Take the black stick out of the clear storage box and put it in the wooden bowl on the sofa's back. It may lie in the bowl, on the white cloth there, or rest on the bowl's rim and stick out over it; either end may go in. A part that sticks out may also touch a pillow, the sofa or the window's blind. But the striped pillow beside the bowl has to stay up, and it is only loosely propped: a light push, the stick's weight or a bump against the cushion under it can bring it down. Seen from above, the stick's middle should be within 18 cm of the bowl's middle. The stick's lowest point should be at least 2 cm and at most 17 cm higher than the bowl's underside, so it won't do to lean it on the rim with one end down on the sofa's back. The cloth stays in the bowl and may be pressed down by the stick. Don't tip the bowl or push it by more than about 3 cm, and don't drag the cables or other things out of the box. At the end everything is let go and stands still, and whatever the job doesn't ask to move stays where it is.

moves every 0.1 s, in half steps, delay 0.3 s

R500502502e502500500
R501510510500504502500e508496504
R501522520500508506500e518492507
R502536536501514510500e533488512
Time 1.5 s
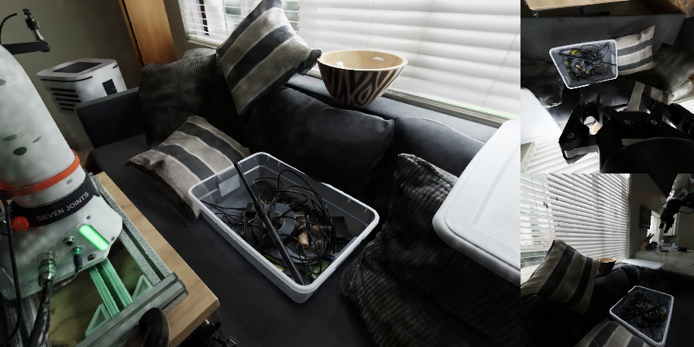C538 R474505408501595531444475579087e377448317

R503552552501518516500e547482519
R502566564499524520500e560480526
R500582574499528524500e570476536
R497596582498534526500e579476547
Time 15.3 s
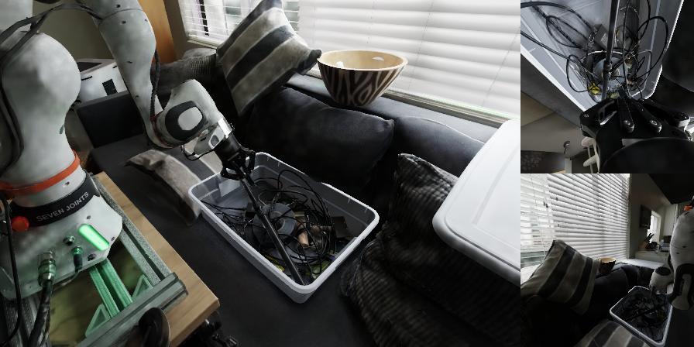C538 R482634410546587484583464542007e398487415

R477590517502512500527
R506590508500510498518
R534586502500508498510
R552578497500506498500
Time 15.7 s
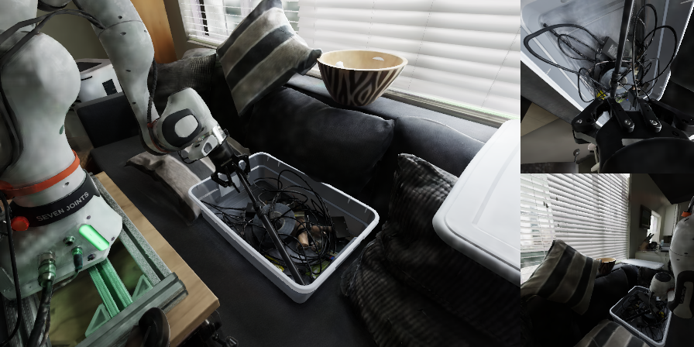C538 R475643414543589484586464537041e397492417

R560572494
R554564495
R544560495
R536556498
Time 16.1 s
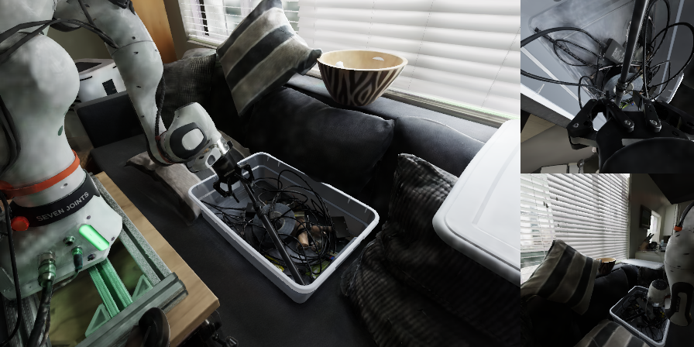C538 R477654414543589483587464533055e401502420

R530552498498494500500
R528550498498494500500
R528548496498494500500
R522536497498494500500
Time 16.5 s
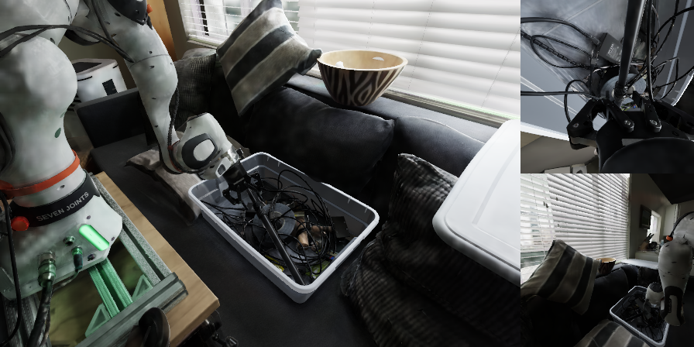C538 R483662413543589482588464530055e407510421

R514524499498494500500
R508514502498494500500
R504508504498494500500
R502504502498494500500
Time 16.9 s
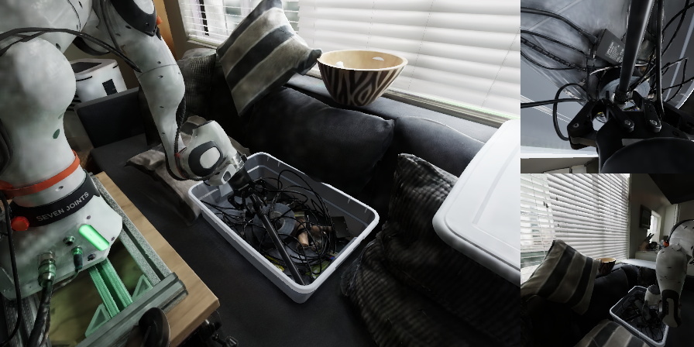C538 R487667412543589482588463530055e411516422

R502504500496494500500
R502502498496494500500
R504502498
R506500498
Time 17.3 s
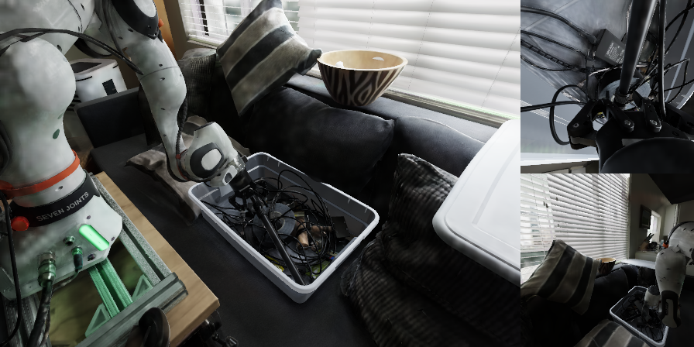C538 R487668413543589483588463531055e411517422

R506498498
R506496500
R504496500
hold
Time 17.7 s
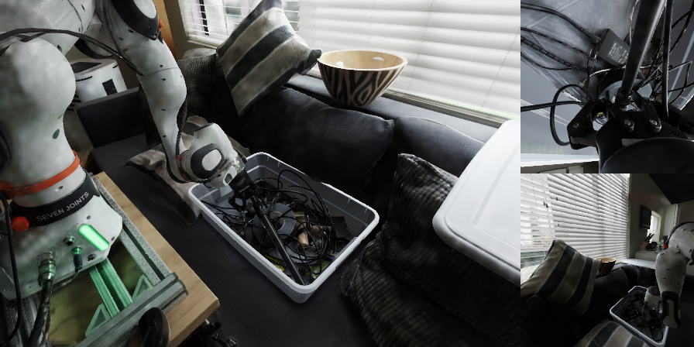C538 R487669412543589483587464533055e411518422

hold
hold
hold
hold
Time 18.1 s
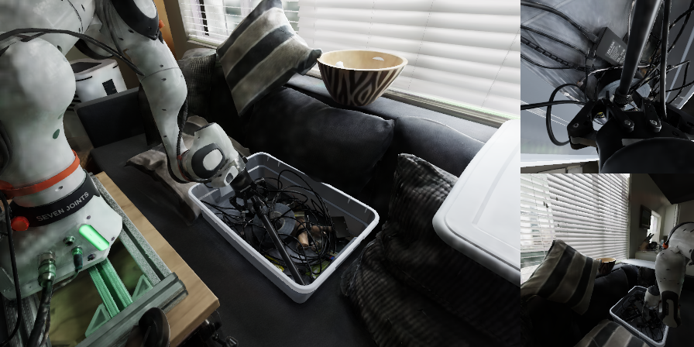C538 R488669412543588483587464533055e411518422

hold
R498500496
hold
hold
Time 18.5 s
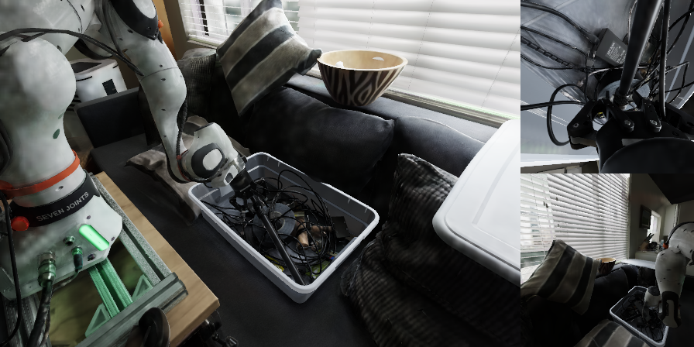C538 R487669413544588483587464534055e411518422

R498500498500502500460
R498498498500502500460
R498498498500502500460
R498498498500502500460
R500498500502502500466
R498498500502502500467
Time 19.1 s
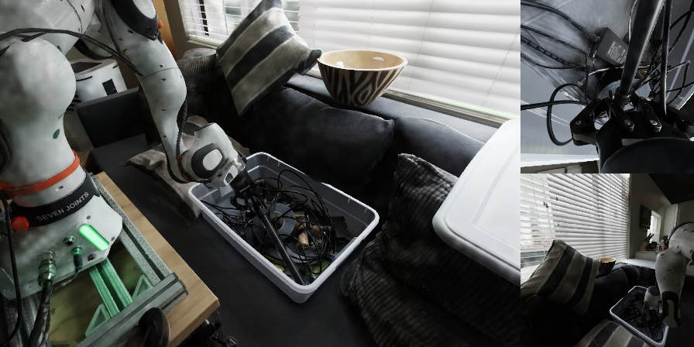C538 R487669412544588483587464534039e411518422

R498498500502502500467
R498498500502502500467
hold
hold
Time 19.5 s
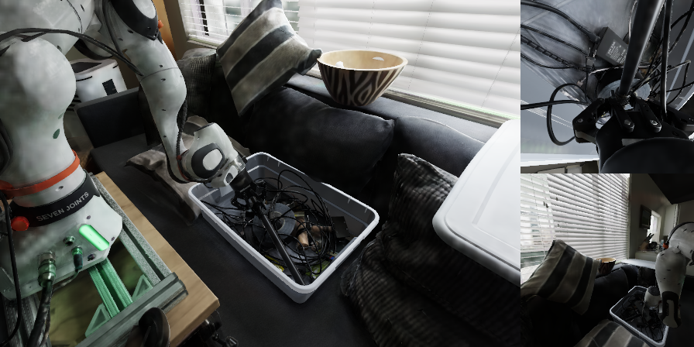C538 R487669412544588483587464534033e411518422

hold
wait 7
R494488498
R492474498
R488458499500496502490
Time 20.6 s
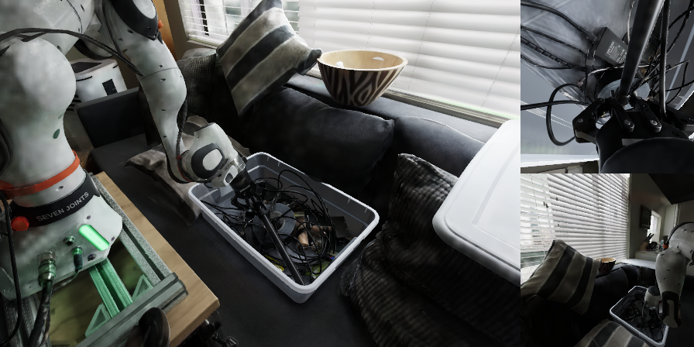C538 R488669412544588483587463533033e411518422

R484446501500494502490
R480428501498488500490
R476416499498484500490
R476400497496480500490
R480388493496480500490
